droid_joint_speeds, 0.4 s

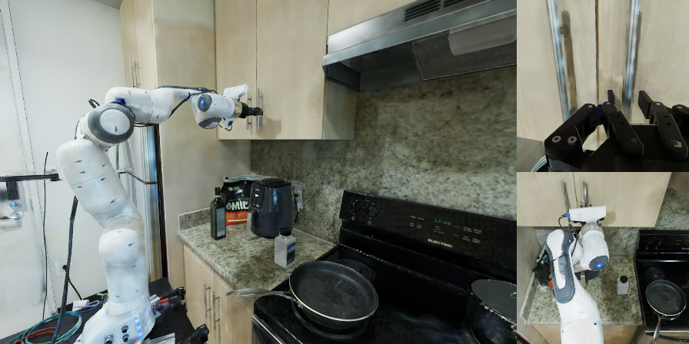R joints -10 -19 24 -108 73 180 113, 632 123 718, 97 23 0, 23 -97 0, 39. Camera -55 -735 576, 62 77 -15, 78 -63 1

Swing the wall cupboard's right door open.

[0.02, 0.01, -0.01, 0.01, -0.01, 0.01, -0.01, 0.55]
